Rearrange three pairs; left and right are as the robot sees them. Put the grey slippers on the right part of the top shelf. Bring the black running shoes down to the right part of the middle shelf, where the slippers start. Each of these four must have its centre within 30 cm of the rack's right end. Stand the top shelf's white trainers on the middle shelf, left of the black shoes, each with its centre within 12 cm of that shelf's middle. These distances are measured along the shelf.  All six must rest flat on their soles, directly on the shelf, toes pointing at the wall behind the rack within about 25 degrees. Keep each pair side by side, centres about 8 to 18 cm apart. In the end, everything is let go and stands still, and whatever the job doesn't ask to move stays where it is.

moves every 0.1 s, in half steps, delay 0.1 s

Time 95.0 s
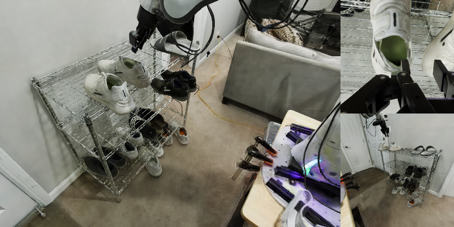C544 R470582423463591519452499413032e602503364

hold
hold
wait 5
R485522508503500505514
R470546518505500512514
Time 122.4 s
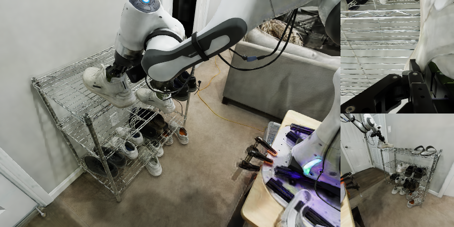C544 R452602406462584539435506424011e585516348

hold
hold
hold
R525494487497502497490
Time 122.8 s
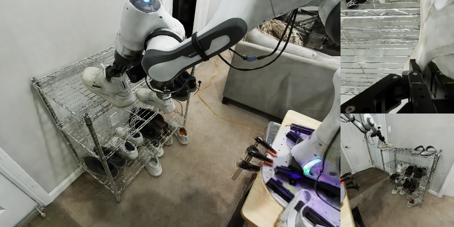C544 R452602406462584539435505424011e585515348

R551486476495502494490
R561484470494500492490
R578476463492502491490
R590474458491502489490
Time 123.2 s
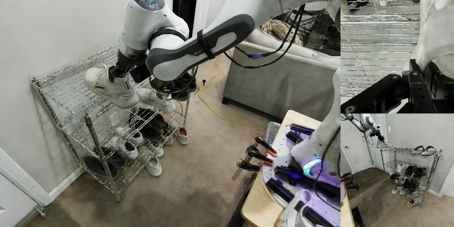C544 R456601403463585538436506424011e588512347

R597474454491502489490
R604474452491502489490
R607474449491504489490
R607476451489504486490
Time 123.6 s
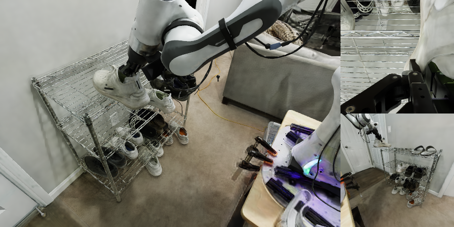C544 R467597398466587535437506423011e598504346

R607476451489504486490
R606476453489502488490
R603476456491502489490
R606480461489502488490
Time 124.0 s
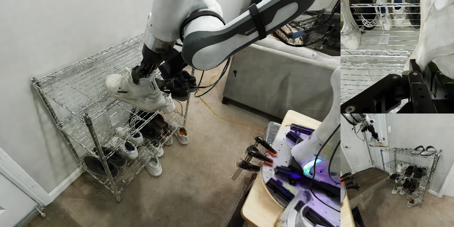C544 R481594391471590531438507422011e609497347

R609486464489502486490
R606490467489502486490
R603506479488502486490
R600520488488500486490
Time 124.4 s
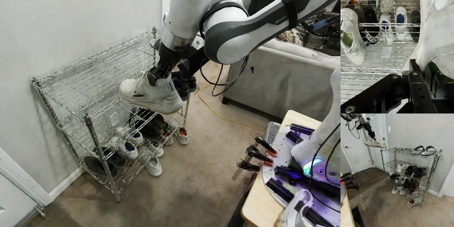C544 R495594387476593527438507422011e620493350

R592530499488498486490
R574544518488496486490
R556556536489496486490
R539560545489496488490
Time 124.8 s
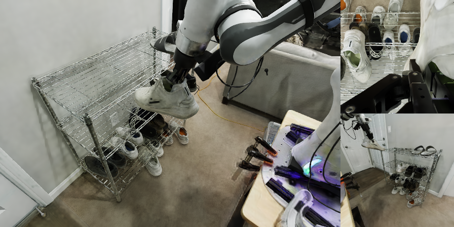C544 R508600387483596522439508421011e627491352

R516566551490496493490
R498572556492496493490
R486576561492496493490
R477580564493496496490
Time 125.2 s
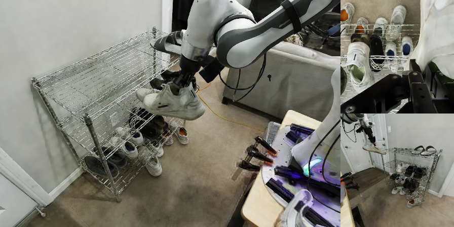C544 R514609393487598517441506419011e624492353

R471578569497496497490
R464574571
R459574573499496498490
R455574572
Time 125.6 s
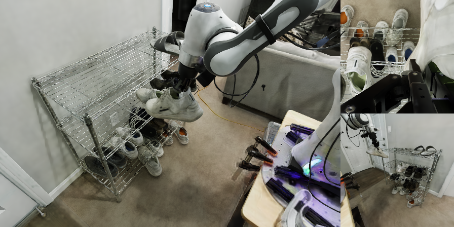C544 R515621402488598515443505418011e614495353

R453574572500496500490
R449576572501496502490
R449578572501496504490
R448578570500498506490
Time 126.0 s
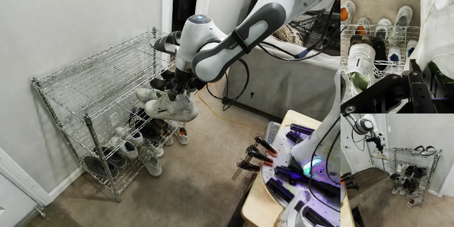C544 R512632411488598515444506417011e603501354

R447578572502498509490
R445578573503498509490
R443578571505498510490
R441578572507498512490
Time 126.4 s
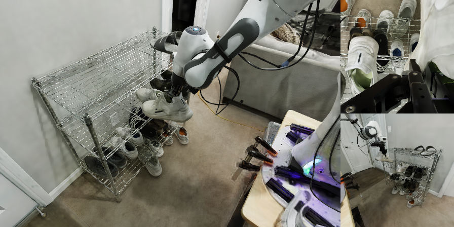C544 R508642420484597517445506417011e594508358

R439580571506498514490
R439580571506498516490
R438578573507498519490
R435578577508498521490
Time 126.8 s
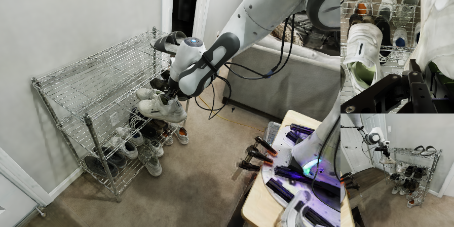C544 R503652429478595522446507416011e586517364

R436576575510500522490
R433576576510500522490
R431578575512500522490
R429576575512500522490
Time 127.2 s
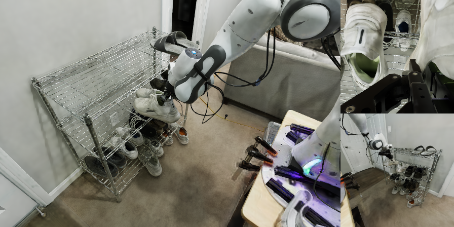C544 R497660439469591528446507416011e581527372

R428578574510502522490
R428576572509502519490
R432570567507502517490
R444556554504502514490
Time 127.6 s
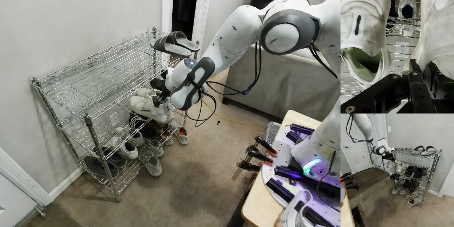C544 R490669447461586533446508416011e577539379

R449548545503500511490
R453542538500500508490
R456538535500500506490
R461536532
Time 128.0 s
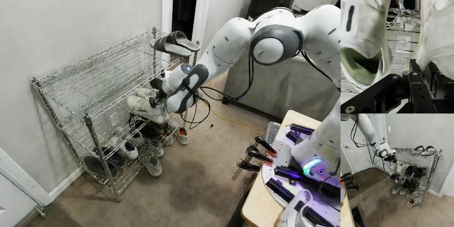C544 R485675452458584535445507417011e575548382

R469532526
R476534524
R480534523
R482534524
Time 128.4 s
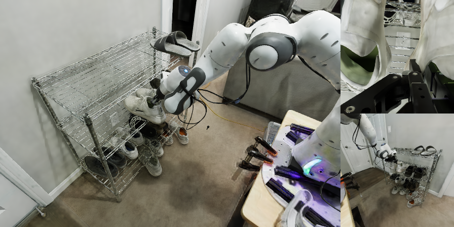C544 R481677454456583536446507416011e574553383

R482536524
R483534522
R485530521
R488526519
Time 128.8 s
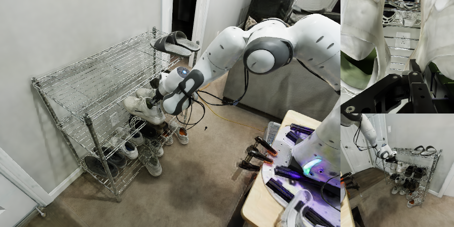C544 R480679455456583536446507416011e573556383

R491522516
R493520517
R495518515
R495518515
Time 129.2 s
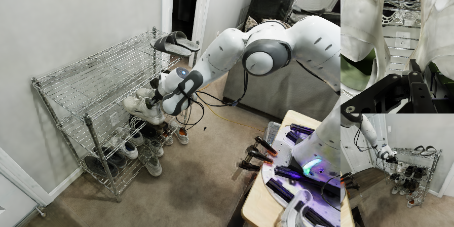C544 R479680455456582536446507416011e573557384

R496516513
R495510511
R494504505
R494500498
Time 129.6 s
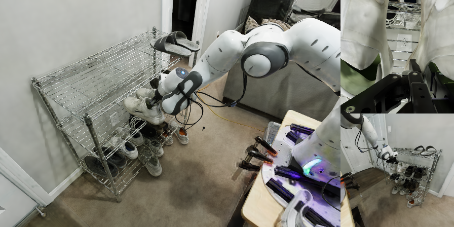C544 R479682457457583535445507417011e573560385

R495498496
R497498495
R501498496
R503498497
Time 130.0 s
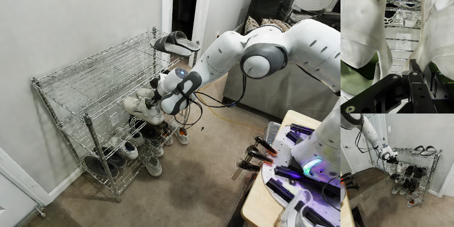C544 R478682457456583535445506417011e573561385

R502498499
hold
hold
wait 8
R503498497500500500526
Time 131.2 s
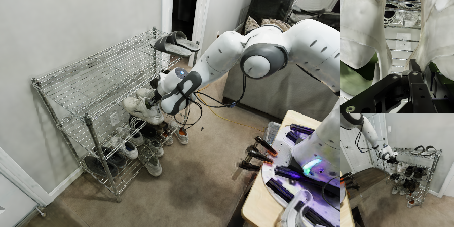C544 R478682457456583535445506417011e573560385

R501498496500500500526
R502498494500500500525
R502502492500500500516
R518486482498500499506
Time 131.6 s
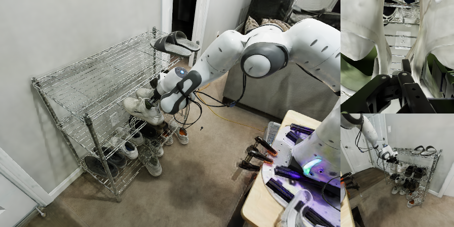C544 R477681457455582535445506417034e573559385

R533468474
R546446466
R556432460
R564426454
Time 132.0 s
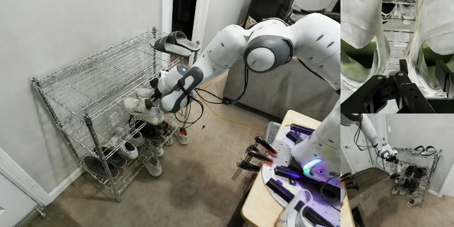C544 R479675455455582535445505417037e574554384

R569426452
R576428448
R583428446
R593424440
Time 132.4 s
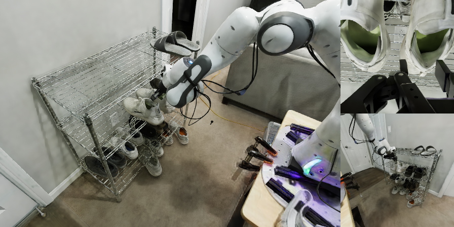C544 R485663450454582535445505417037e578539382

R601420434
R582444450
R561468464
R539490480
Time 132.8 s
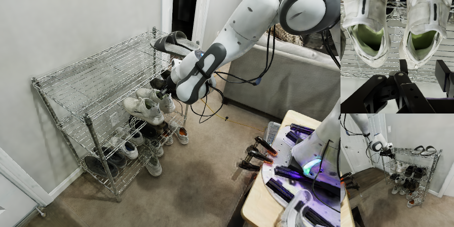C544 R494653443455582534445505416037e584526378

R525504493
R517510499
R512510502
R508506502
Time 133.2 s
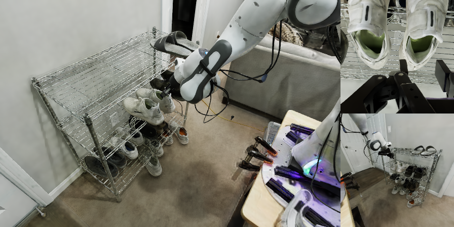C544 R498651441456583534445505416037e586522377

R503504503
hold
hold
hold
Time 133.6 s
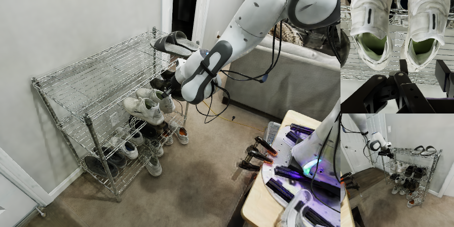C544 R499652441456583534445505417037e586523377

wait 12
R496500501
R496500501
hold
hold
hold
hold
hold
hold
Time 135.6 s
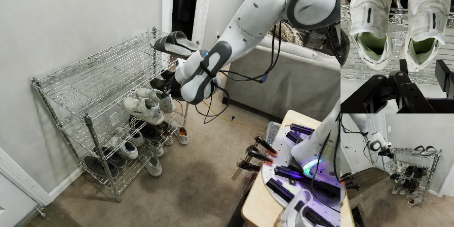C544 R498652441456583534445505417037e586523378

hold
hold
hold
hold
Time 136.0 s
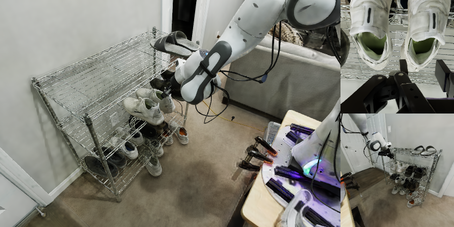C544 R498652441456583534445505417037e586523378

done
